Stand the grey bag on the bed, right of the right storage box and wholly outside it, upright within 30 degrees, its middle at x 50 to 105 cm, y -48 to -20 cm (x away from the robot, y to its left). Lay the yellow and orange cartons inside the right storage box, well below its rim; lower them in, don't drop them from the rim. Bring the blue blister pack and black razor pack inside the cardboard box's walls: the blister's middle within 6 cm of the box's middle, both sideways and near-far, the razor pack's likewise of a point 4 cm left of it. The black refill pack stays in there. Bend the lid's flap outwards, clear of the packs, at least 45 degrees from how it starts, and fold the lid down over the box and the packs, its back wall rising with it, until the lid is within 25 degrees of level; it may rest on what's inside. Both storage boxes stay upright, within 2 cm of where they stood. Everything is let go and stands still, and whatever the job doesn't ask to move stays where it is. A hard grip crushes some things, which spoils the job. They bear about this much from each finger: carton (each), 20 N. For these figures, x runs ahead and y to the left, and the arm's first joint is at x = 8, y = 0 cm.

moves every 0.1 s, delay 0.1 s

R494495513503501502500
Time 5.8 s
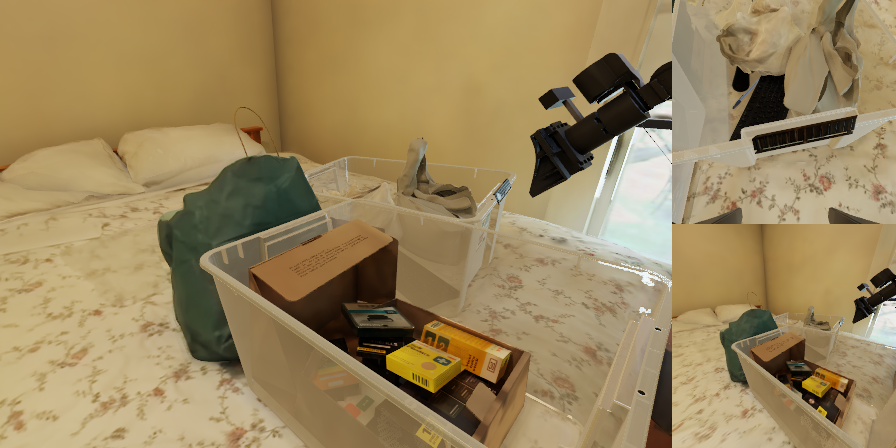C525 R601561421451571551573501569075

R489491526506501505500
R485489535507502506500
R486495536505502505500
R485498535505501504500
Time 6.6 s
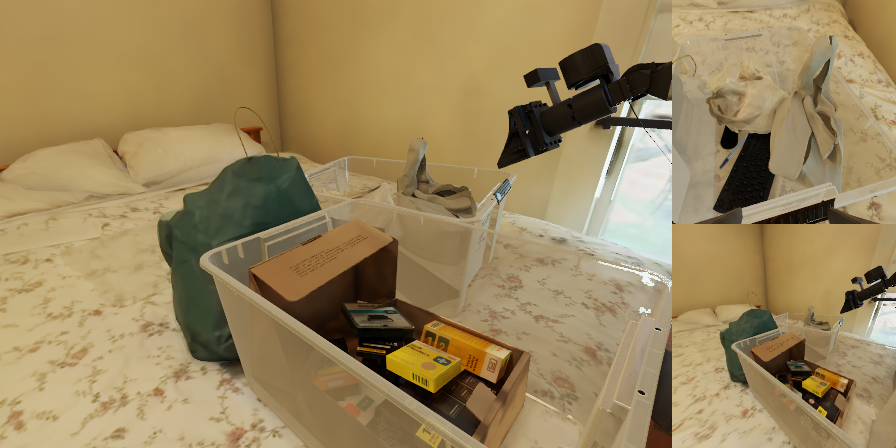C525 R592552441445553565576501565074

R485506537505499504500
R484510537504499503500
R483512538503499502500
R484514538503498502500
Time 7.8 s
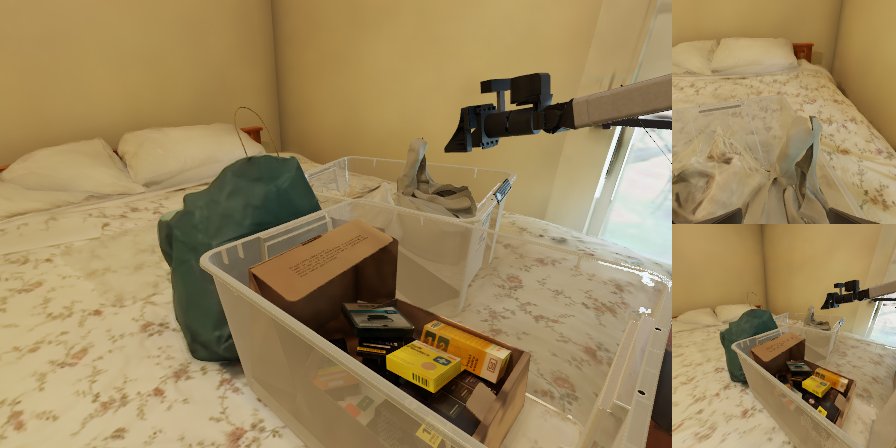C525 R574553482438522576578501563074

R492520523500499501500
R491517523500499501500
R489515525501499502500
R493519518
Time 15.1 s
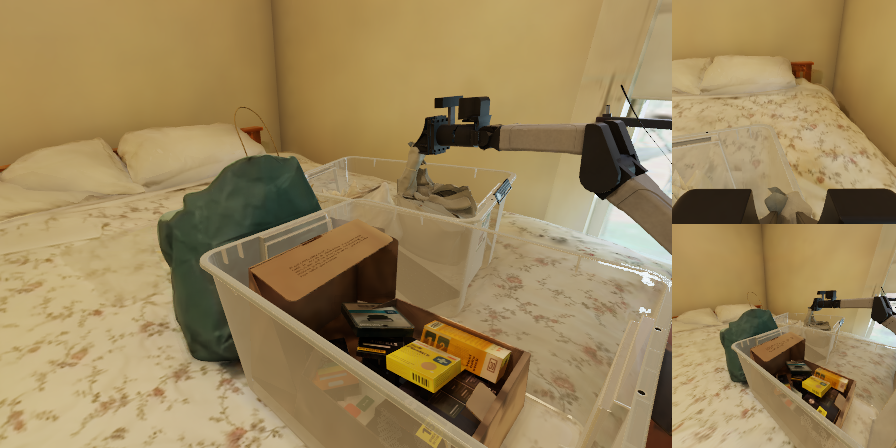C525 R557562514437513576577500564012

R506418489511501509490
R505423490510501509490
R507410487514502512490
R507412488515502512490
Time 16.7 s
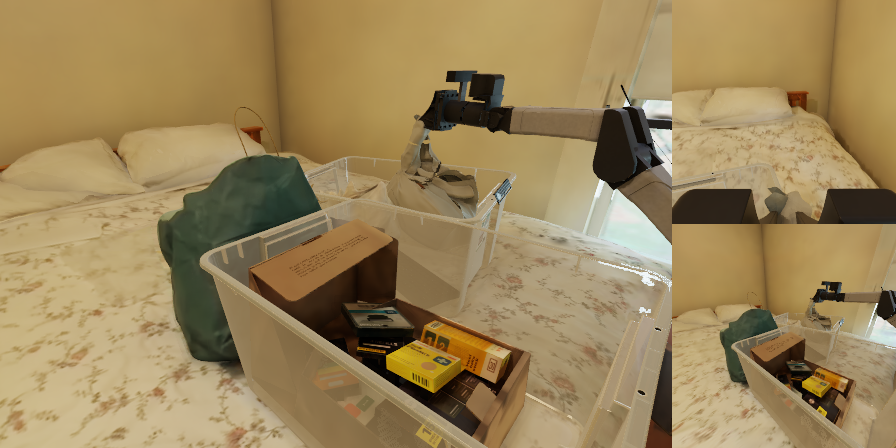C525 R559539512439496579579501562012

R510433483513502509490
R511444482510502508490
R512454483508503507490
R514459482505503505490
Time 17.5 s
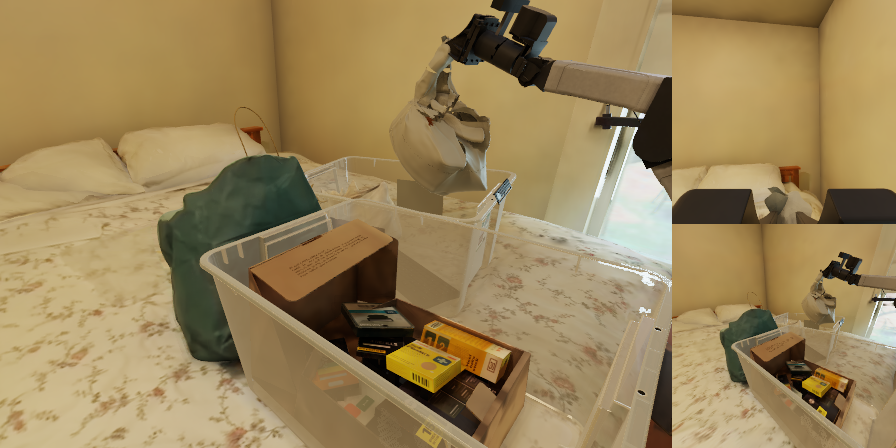C525 R568490498447461576582500557012

R534453480506502504490
R536465488505501503490
R537475497504501502490
R535492509501502500490
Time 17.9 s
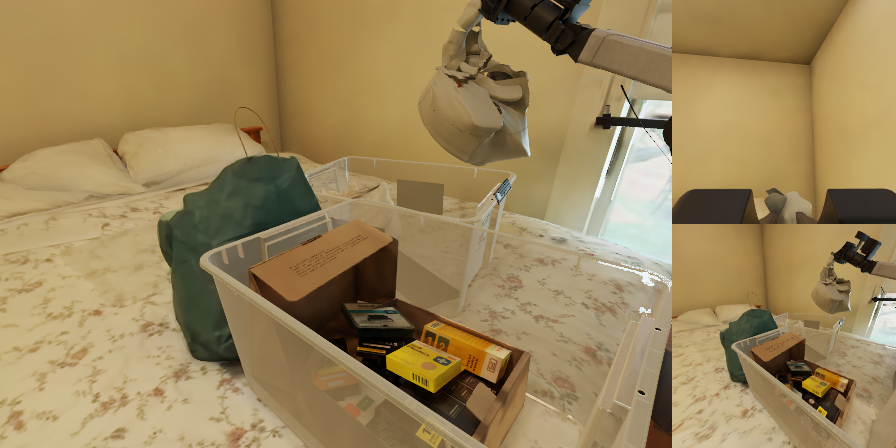C525 R581468488454448572584501554012

R532504517498502498490
R531515524496502496490
R532520528495503496490
R533523530495503496490
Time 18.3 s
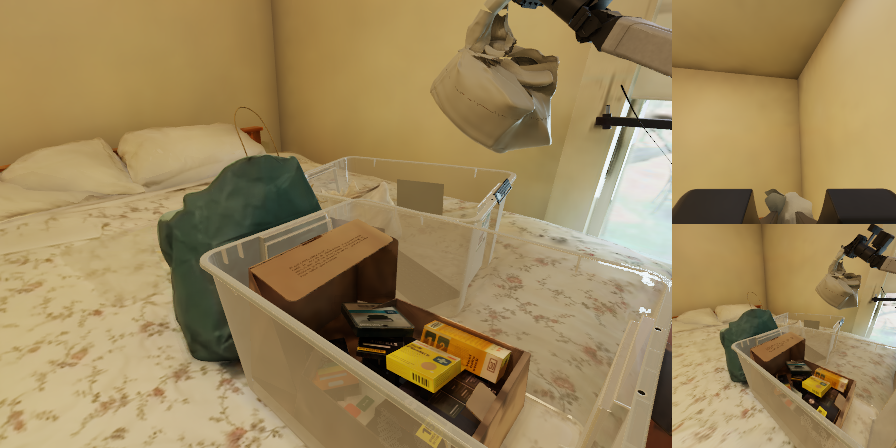C525 R595461489459444572587501550011

R533524530495503496490
R532524530495502497490
R532523529496502497490
R531523529496501497490
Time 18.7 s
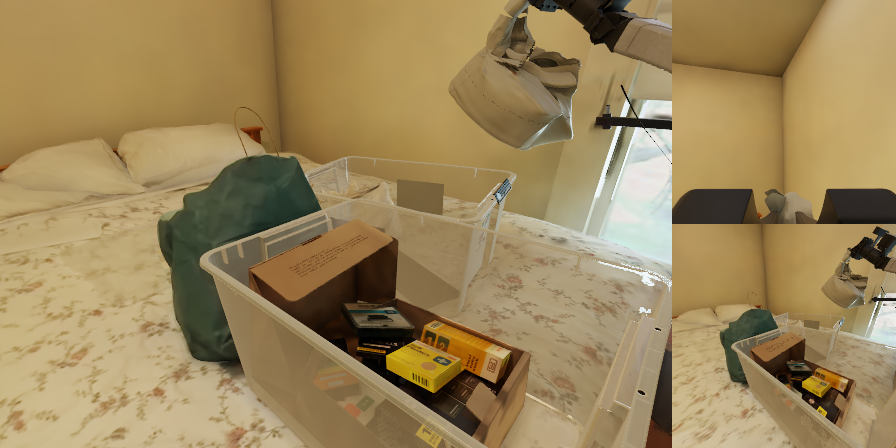C525 R610462495465445576590501543011

R530526531495501497490
R528532534494501497490
R526538538495502497490
R521548543491501496490
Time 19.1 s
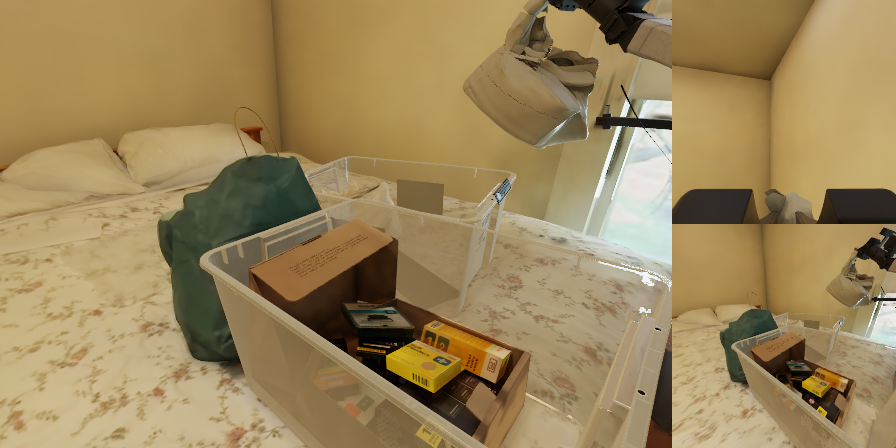C525 R622461498469443576592500538011

R518563550486500495490
R509564549485499495490
R501560545486498496490
R498569548484497496490
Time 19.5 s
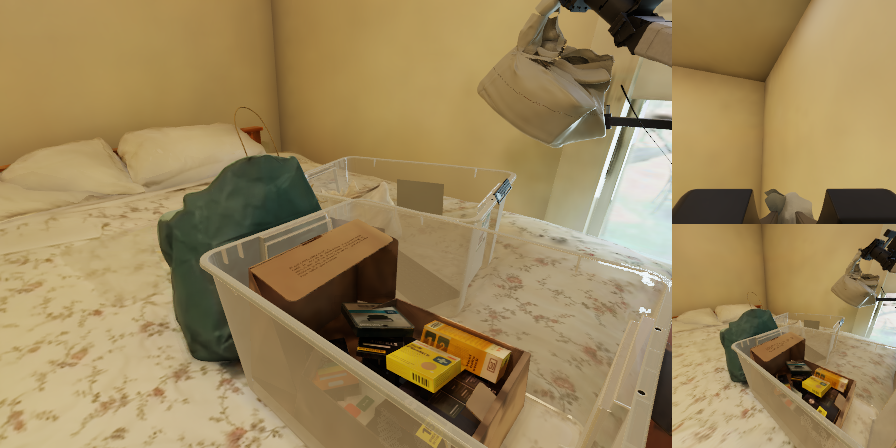C525 R630462501470444577593499536011

R497564544485497496490
R498560541487498496490
R499568545485498496490
R498563543486498496490
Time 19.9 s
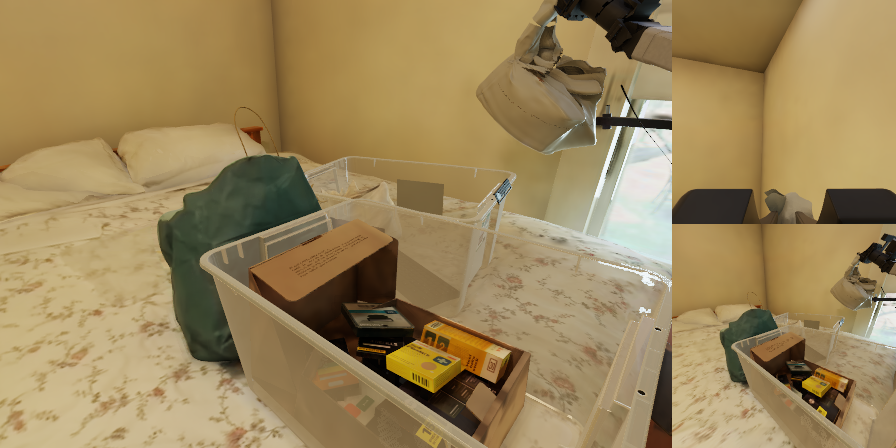C525 R630466504469447579593499536011

R500571547485498496490
R501566544486499496490
R502561540487499497490
R503568542485500496490
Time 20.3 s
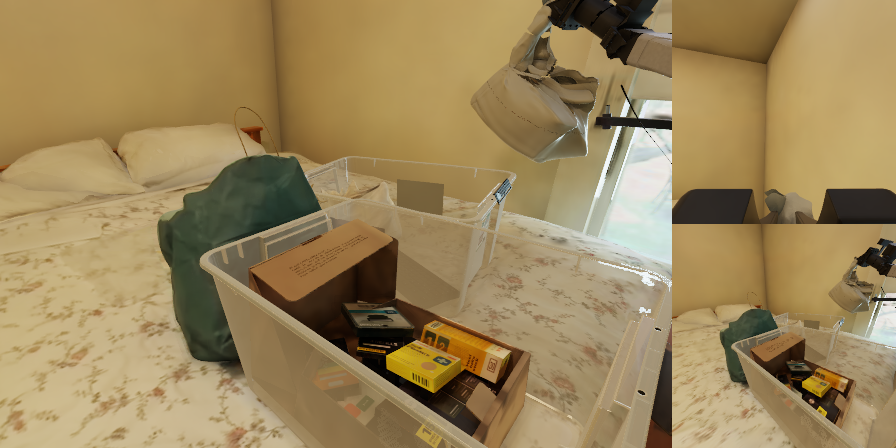C525 R629472507466451580592499538011

R503564540486500497490
R502561538487500497490
R502571542485499496490
R501567539486499496490
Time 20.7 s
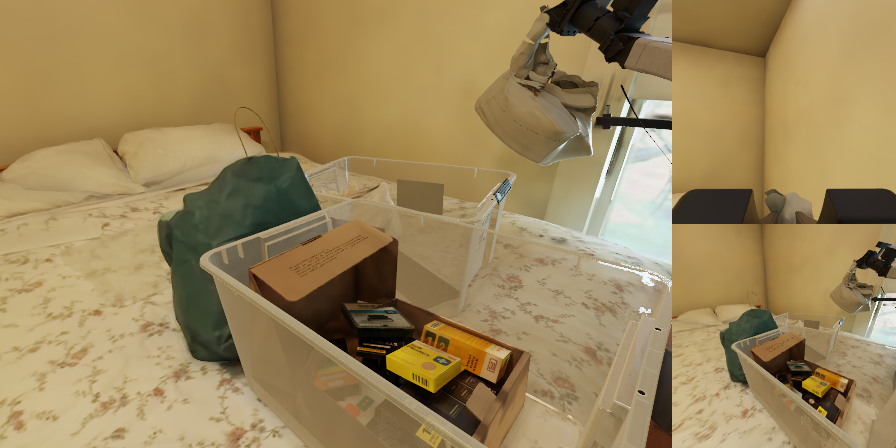C525 R630476509467453582593500538011

R501563537487499496490
R501571540486499495490
R500566537487499496490
R501562535487499496490
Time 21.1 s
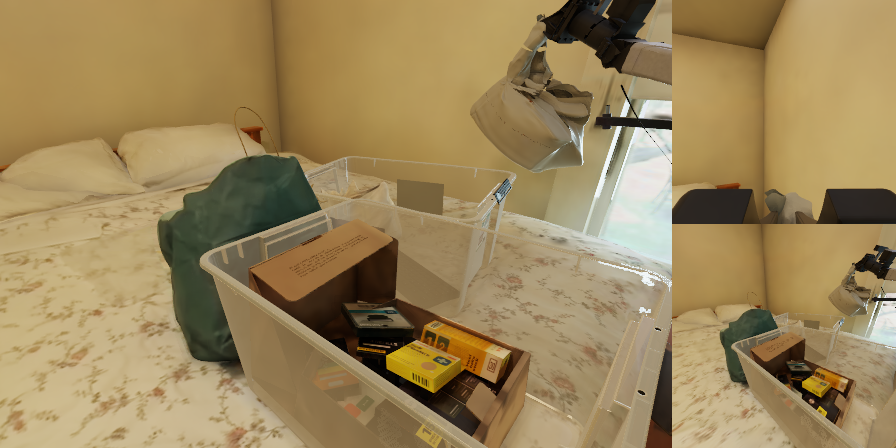C525 R630481512466457583592500538011

R503571537486500495490
R503566535487500495490
R504577538484500494490
R504569534486500495490
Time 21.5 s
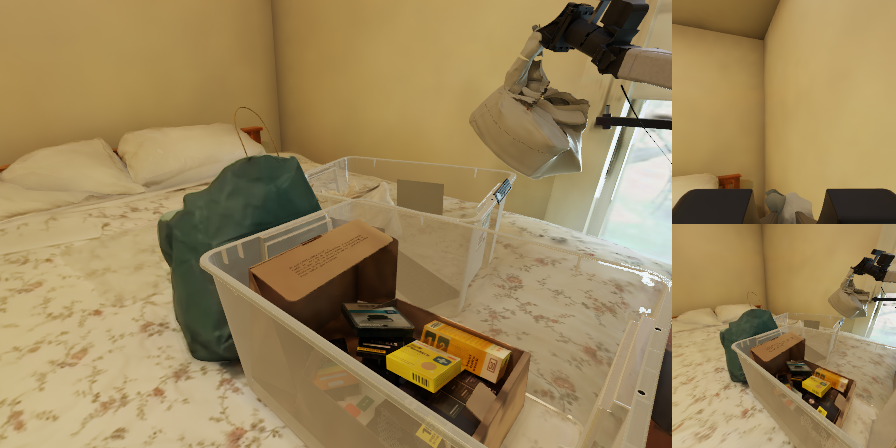C525 R630486514465460585592501538011

R504577535484500494490
R503572533485499495490
R502566530487499496490
R503573531485499495490
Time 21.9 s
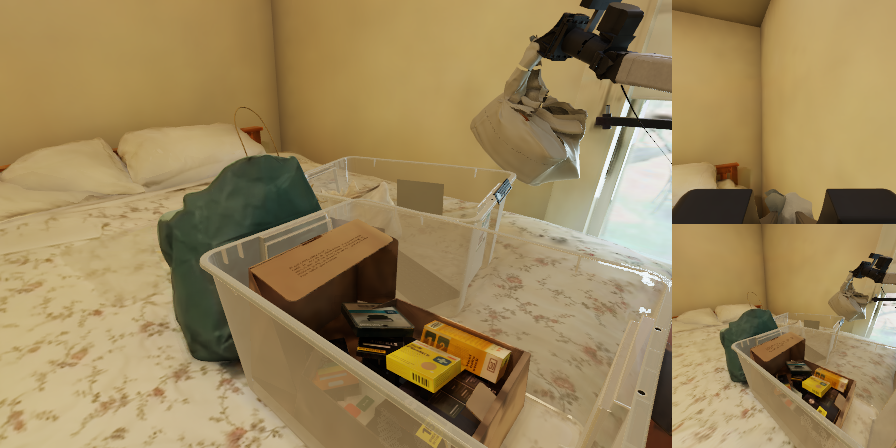C525 R631493517465466587593501537011

R502568529486499495490
R503577530484499494490
R503572528486499495490
R503567527487499496490
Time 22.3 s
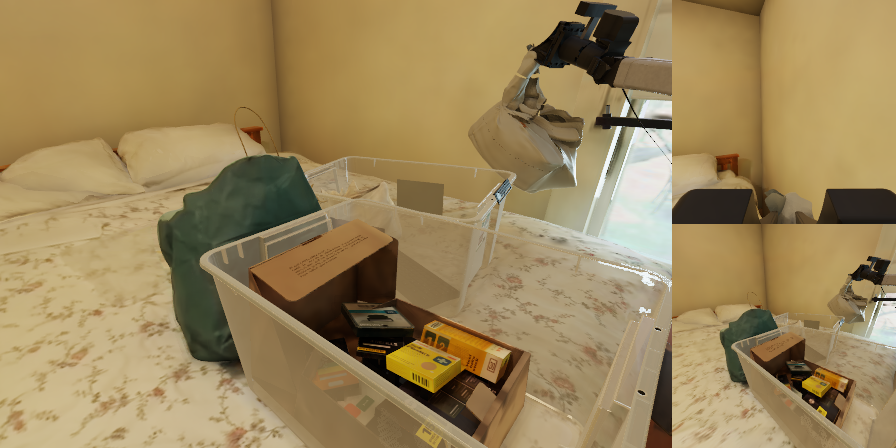C525 R631498518465470589593501537011

R504574527485499495490
R504568525486499495490
R505578526484499494490
R504572525486499495490
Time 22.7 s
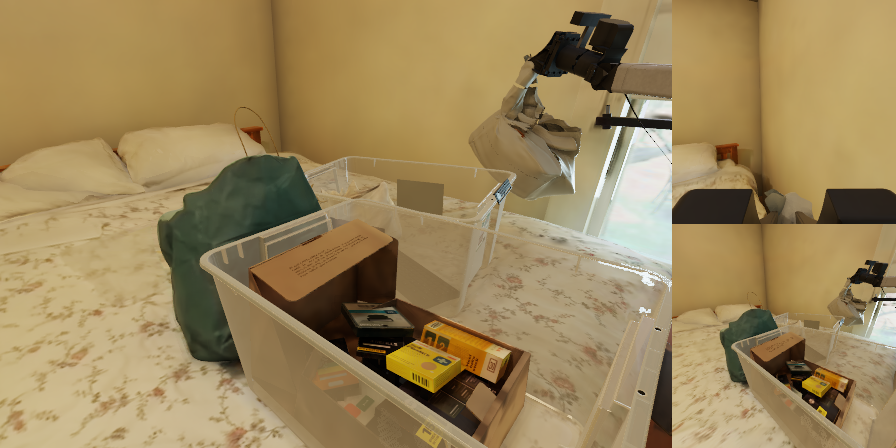C525 R632504519465475590593501537011

R504581526484498494490
R503574524485498495490
R502582525483498495490
R501575524485498495490
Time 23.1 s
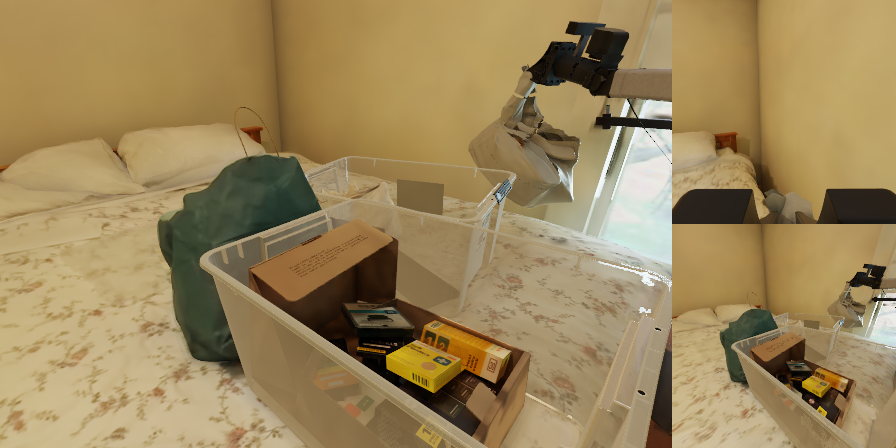C525 R632511521464480591593500537011

R501582525483498495490
R501575522485498495490
R499579523484498495490
R499571521486498495490
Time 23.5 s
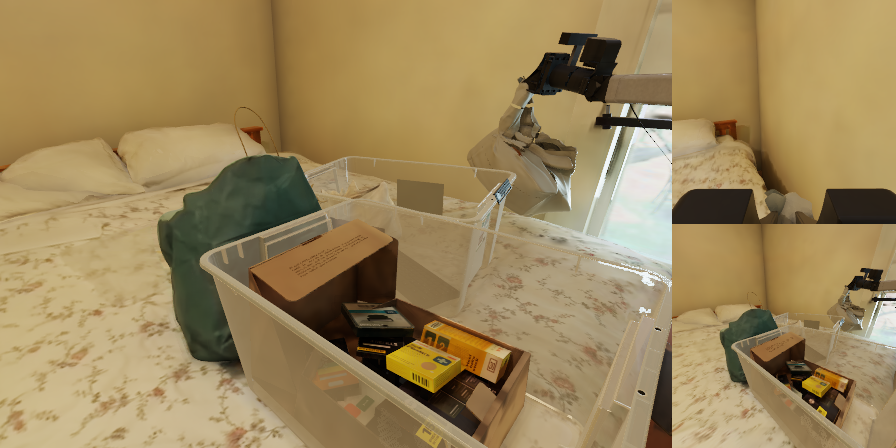C525 R632518523464487592593501537011

R498576522484498495490
R498568520486498496490
R496568521486498496490
R494563521487498496490
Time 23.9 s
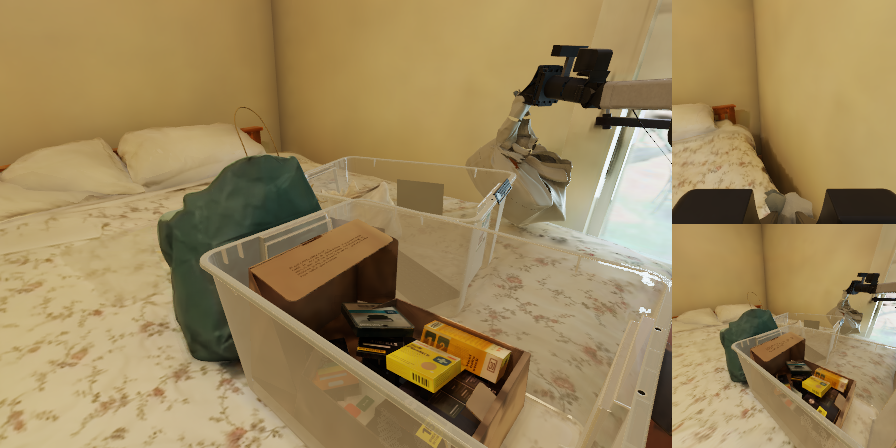C525 R632528525464495593593501536011

R495559520489499495490
R495550518491498496490
R493552517490498496490
R493554517489498496490
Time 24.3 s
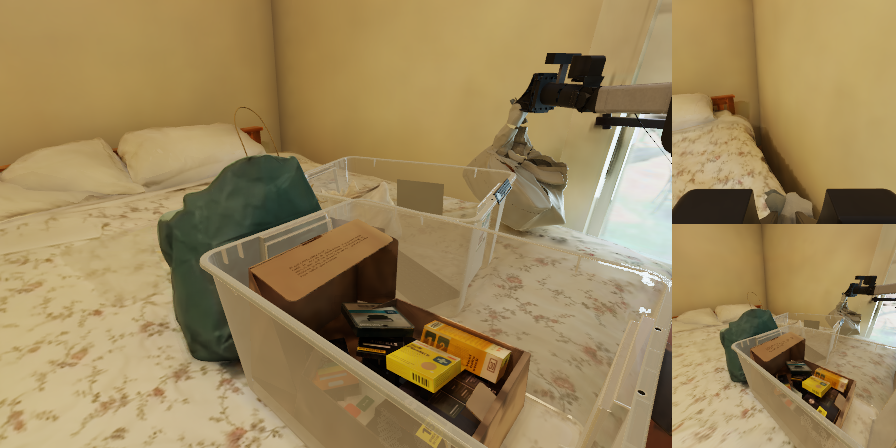C525 R632533527464499593593501536011

R493556517489498497490
R493558517489498497490
R493559517488499497490
R493560516488499496490
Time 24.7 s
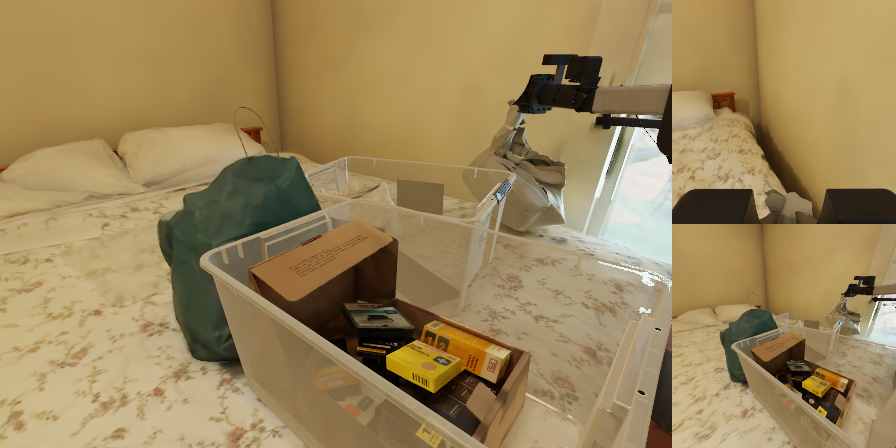C525 R631534528463501593593501537011

R493561516488499496490
R494560515488498497490
R496559515489498497490
R497558514489498497490
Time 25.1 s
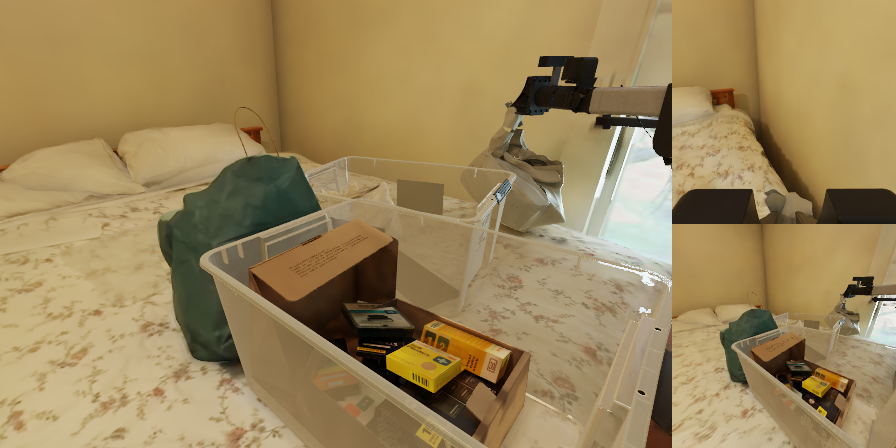C525 R630535529463502593593500537011

R496557513489498497490
R497556513489498497490
R497556513489498498490
R497554512490499498490
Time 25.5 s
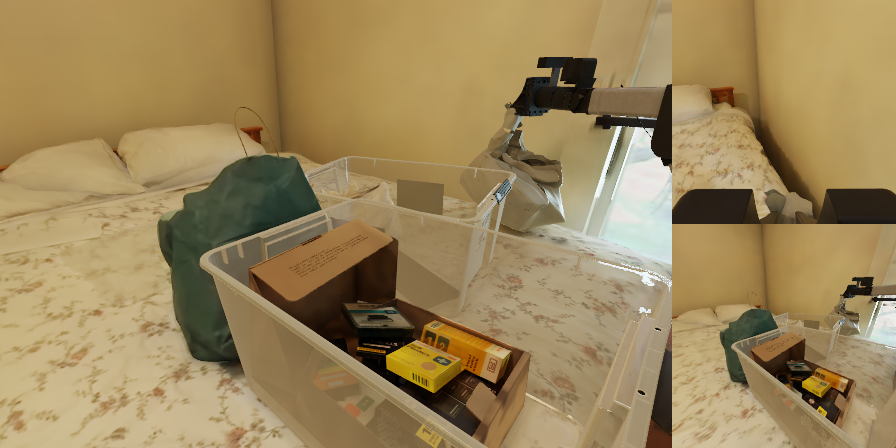C525 R630537530463504593593500537011

R497547509491499498490
R498536506493499499490
R498522503495499499490
R498512501
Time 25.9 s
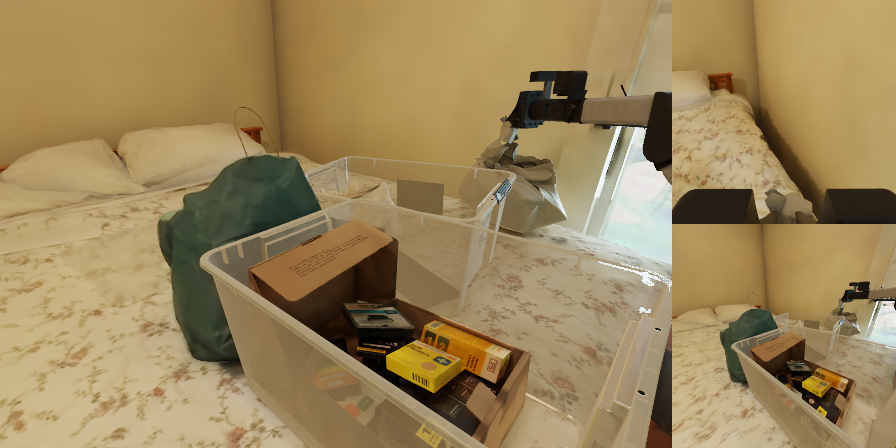C525 R630546532463510593593501537011

R498510501
R498511501
R499510500
R499507500
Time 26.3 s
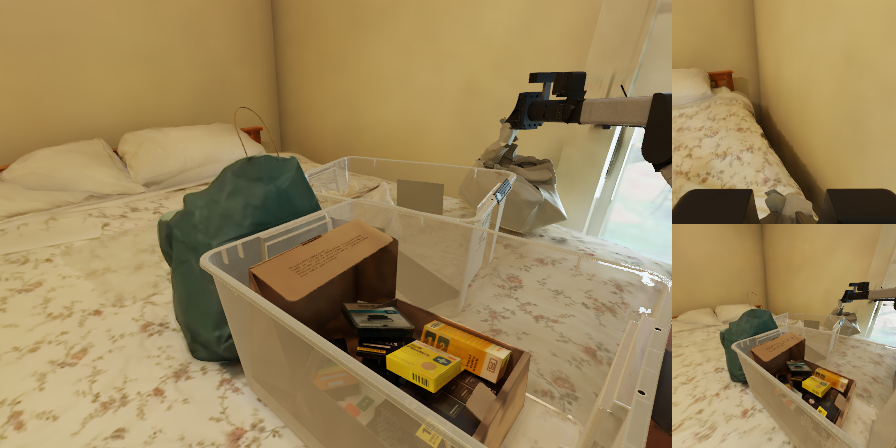C525 R630547532463511592593501537011

R499505500
R500503500
R500503500
hold
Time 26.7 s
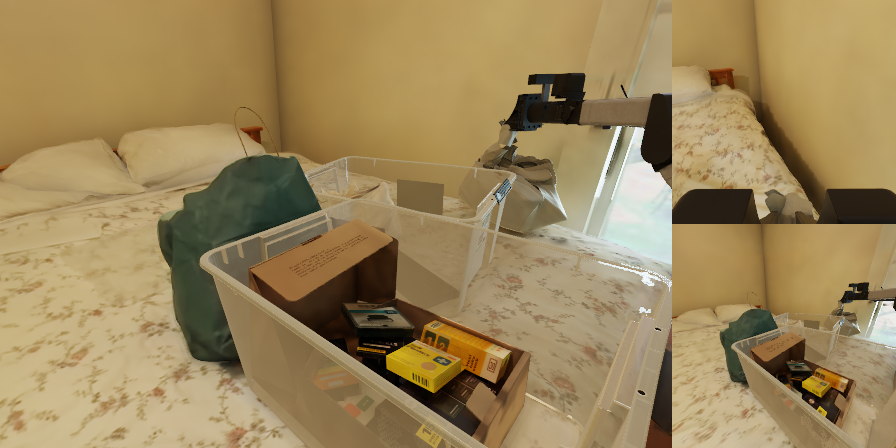C525 R630549532463512592593501537011

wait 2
R500501499500500501514
R500501498500500501514
R501501498500500500537
R501502497500500500521
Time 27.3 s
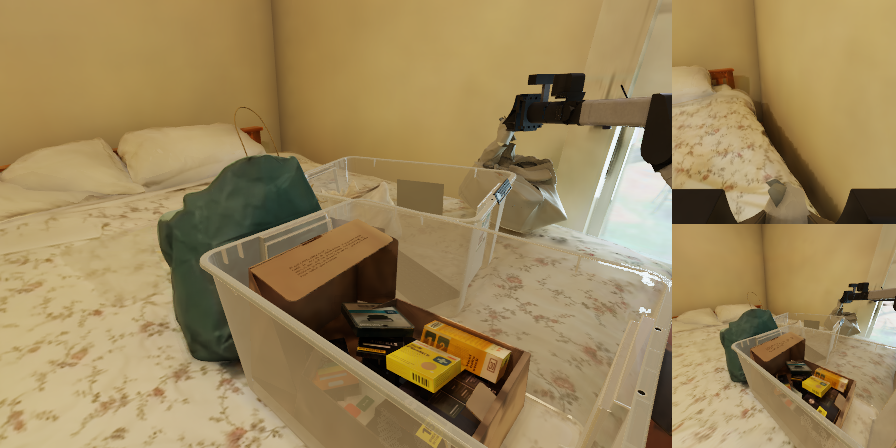C525 R630549532463512592593501538028

R503500493499500500531
R505498488499500500516
R510489476498500499512
R515475465498501499500
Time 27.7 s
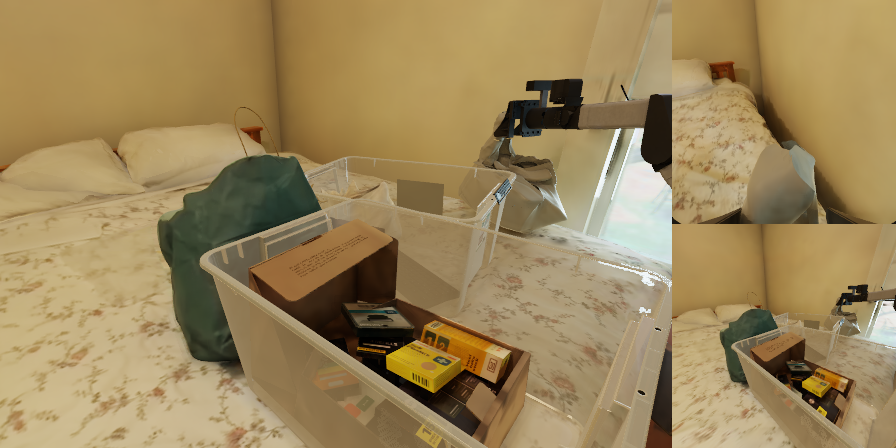C525 R629555531462517591592503538070

R515458457500501498505
R514449454502501498500
R509455453502499497500
R504467454500497496500
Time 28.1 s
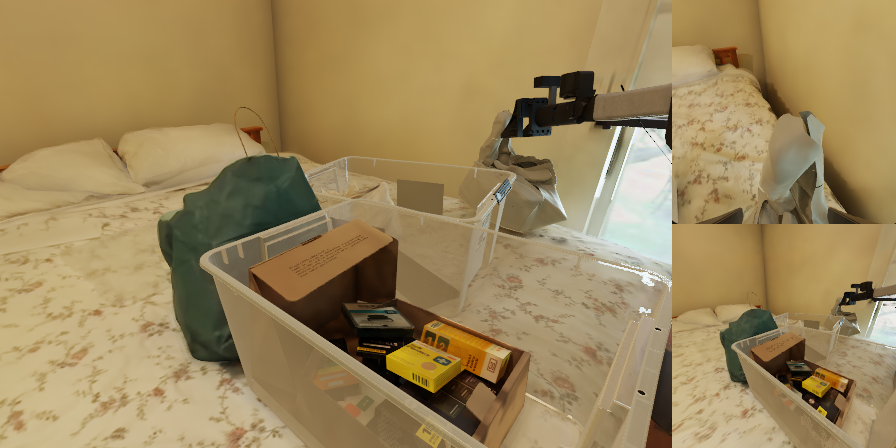C525 R630551519461523589592504539073

R496479456498496496500
R490484457497495496500
R485484457497495496500
R479481456498494496500
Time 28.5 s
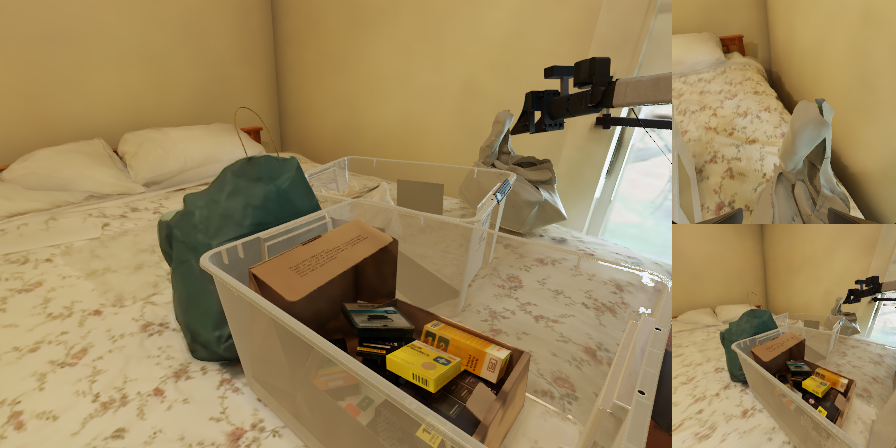C525 R630548506459531586591503542073

R479479456499494496500
R481479456499495496500
R483481457499495496500
R484482457499496496500
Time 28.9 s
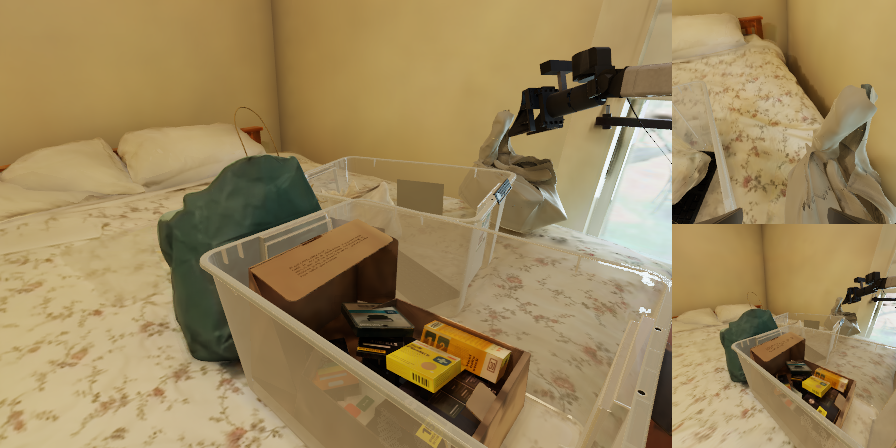C525 R621546493454538580587503549073

R485484458499496496500
R486485458499497495500
R487486459498497495500
R488487459498498495500
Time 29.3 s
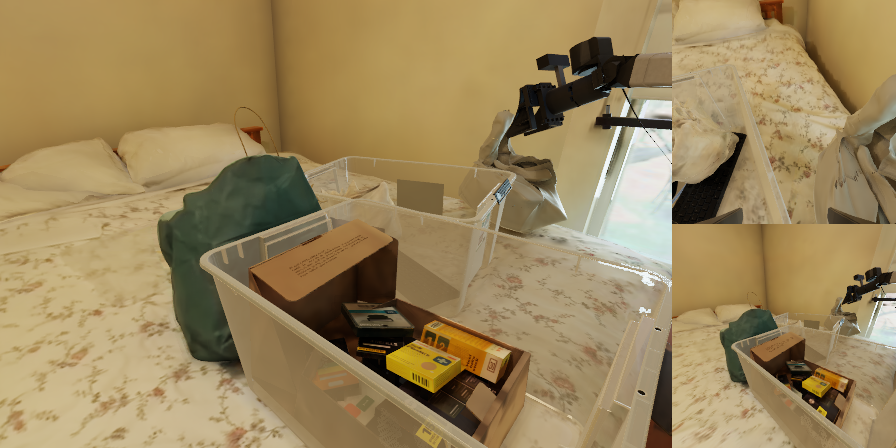C525 R613545480449545573583504556073

R489488460499498496500
R489488460499498496500
R489489459499498496500
R489490459499499496500
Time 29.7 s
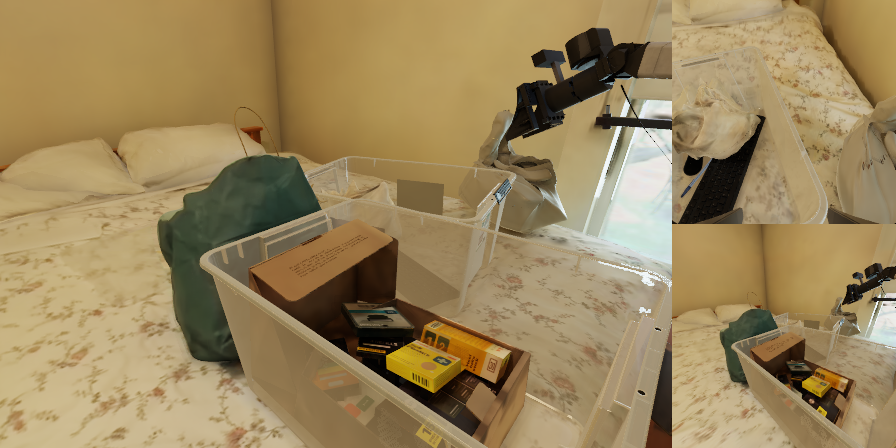C525 R607544467447552567580504560073

R490492459500499497500
R491493460500500497500
R492495460500501497500
R492495460500501497500
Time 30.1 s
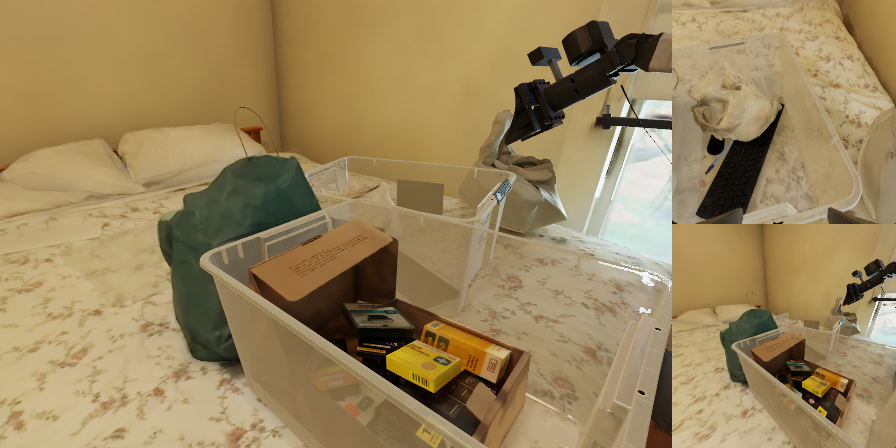C525 R600544454445556561575502566073

R492497460500502497500
R493497460499502498500
R494498461499502498500
R494498462499502498500
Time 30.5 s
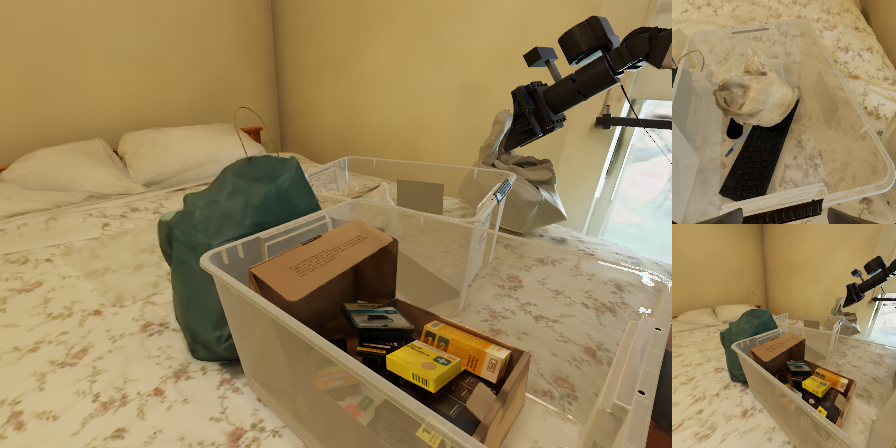C525 R593544440444560557572501569073

R494498462500503498500
R493499462500503498500
R494499463499503498500
R495499464499503498500
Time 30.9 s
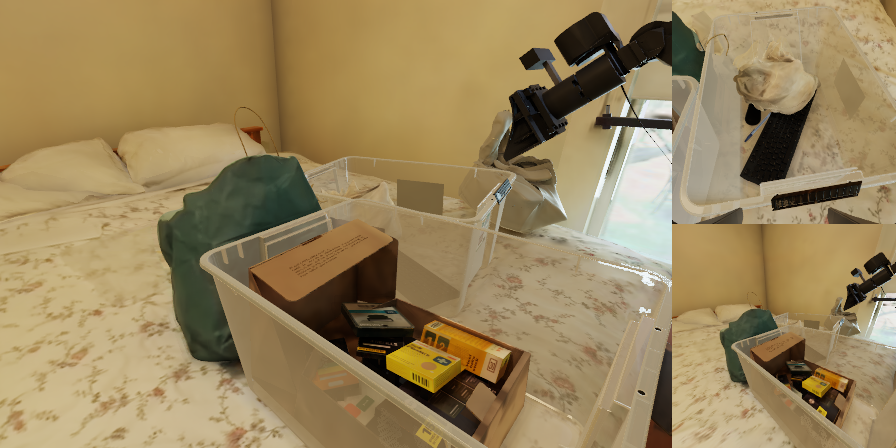C525 R587545427444564553569500572073

R495499464499503498500
R494497464500503499500
R494496465500503500500
R494495466500503500500
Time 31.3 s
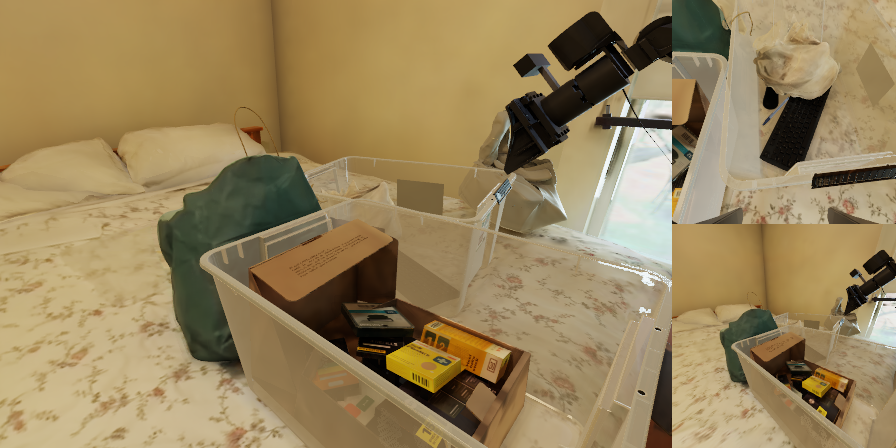C525 R582548413446569548566499575073

R494494467500503500500
R492493467500503501500
R489491469501504502500
R487491469500504502500
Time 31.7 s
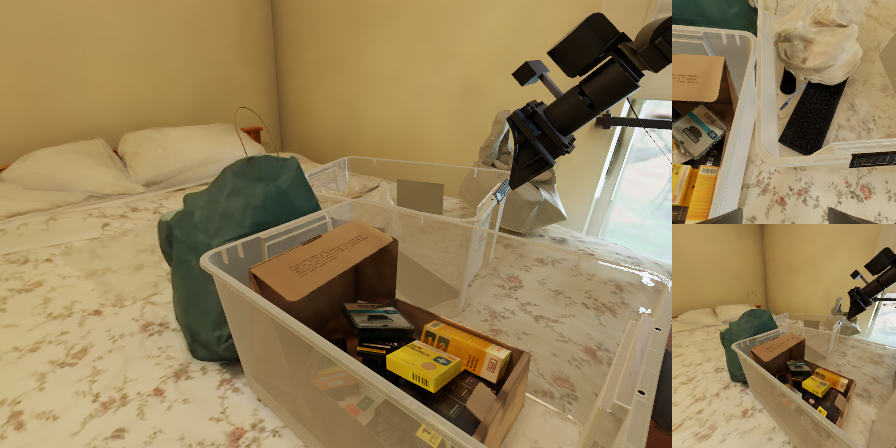C525 R578550399448573543563499578073

R485493470500504502500
R485494471500503502500
R484496471499503502500
R484497471499503502500
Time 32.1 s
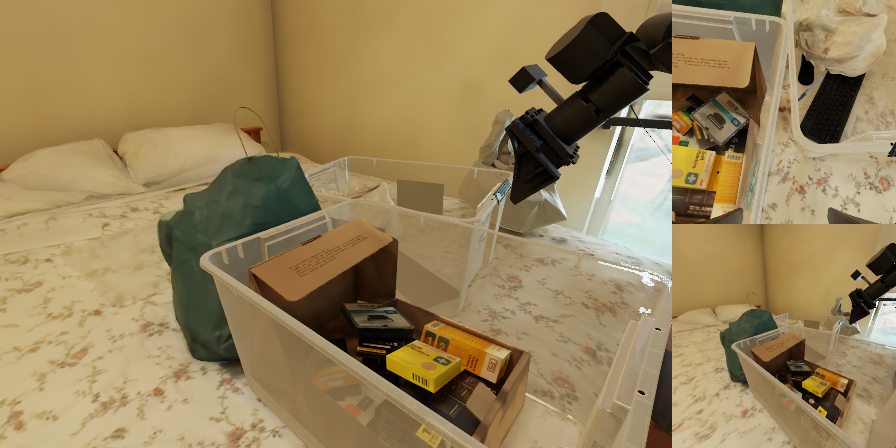C525 R572552386449576540560498580073

R483499471499503502500
R483501471499503502500
R483503472499503501500
R482504472499503502500
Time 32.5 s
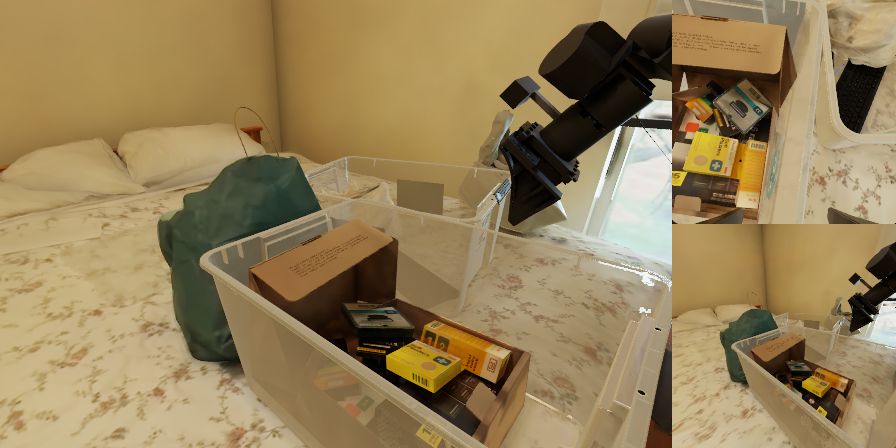C525 R567555374451579537558498582073

R482506473499503502500
R482508473499504502500
R481509474499504502500
R481510474499503502500
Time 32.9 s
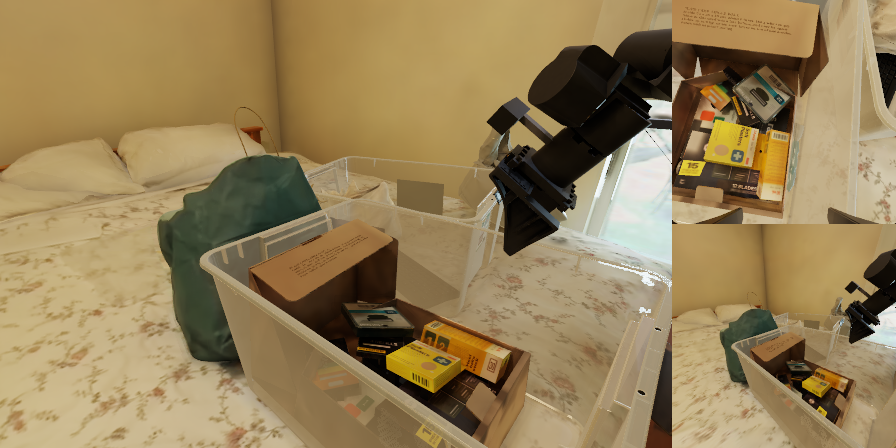C525 R561561363453581534556498583073

R481511475499503502500
R480510475499503502500
R485502484500503504500
R486501486500503504500
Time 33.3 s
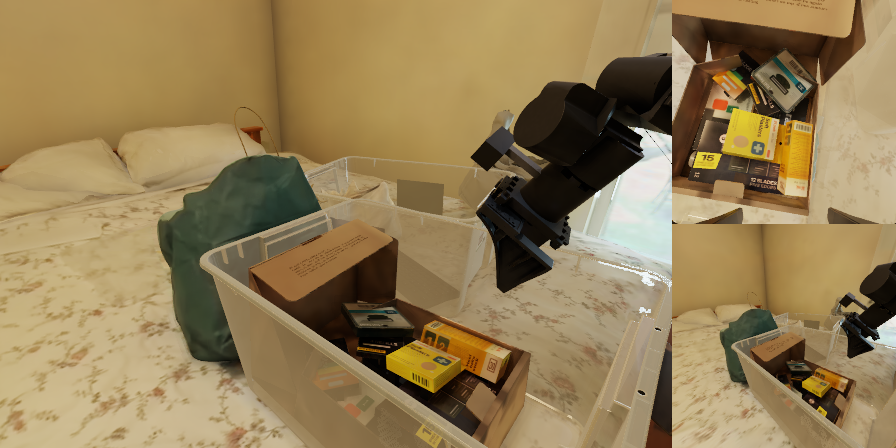C525 R556569353456584532555497583073

R486500487500503504500
R484502485499502504500
R488500490500502504500
R489497492500502504500
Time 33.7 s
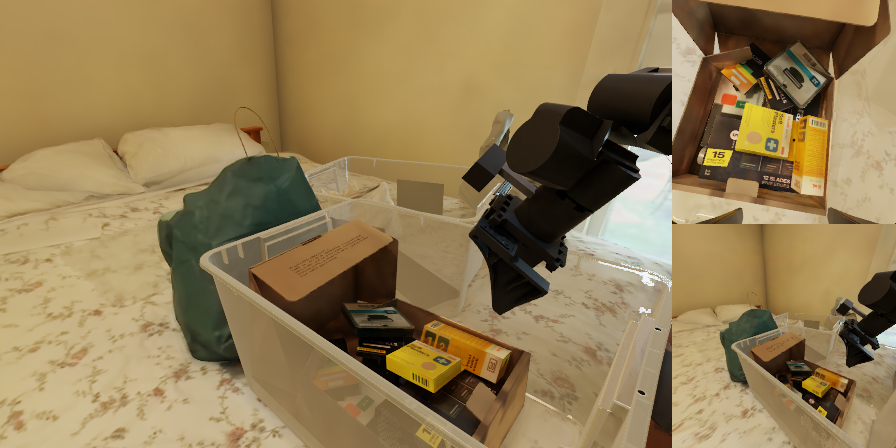C525 R554573348457585532555496584073

R488495493500502505500
R488495493500502504500
R490496494500502504500
R490496495500502504500
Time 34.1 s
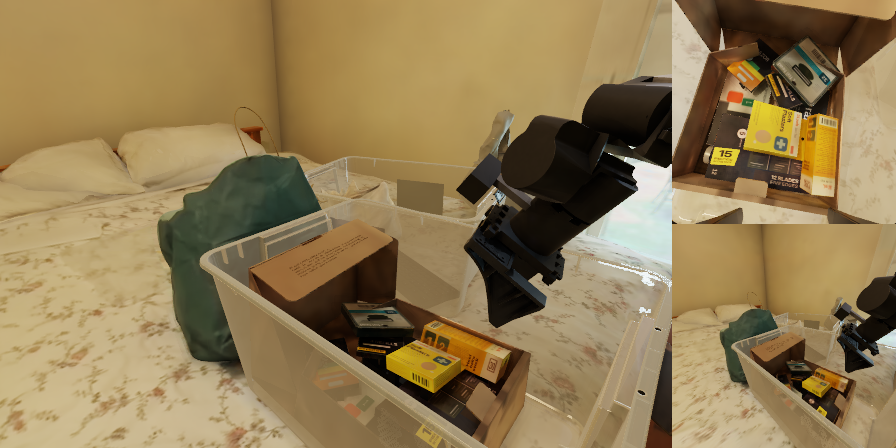C525 R552575345458585531554497584073

R492495495500502504500
R491495494500502504500
R491495494500502504500
R492494497500502504500
